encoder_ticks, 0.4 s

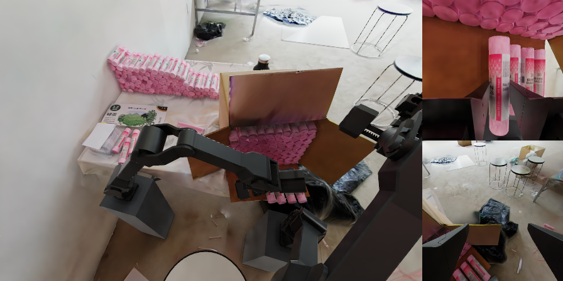R joints -27 43 73 -65 1 1, 181 -381 331, 72 -39 -57, -48 -88 0, 86. L joints -81 126 95 -40 -21 -100, 138 -195 40, 40 -26 -88, 31 -86 40, 21. Camera -155 -71 653, 56 15 -81, 26 -97 0
1738,2538,2881,1309,2058,2058,86,1125,3478,3135,1598,1811,905,21

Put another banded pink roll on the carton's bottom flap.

1738,2538,2881,1309,2058,2058,86,1128,3506,3153,1610,1811,911,16
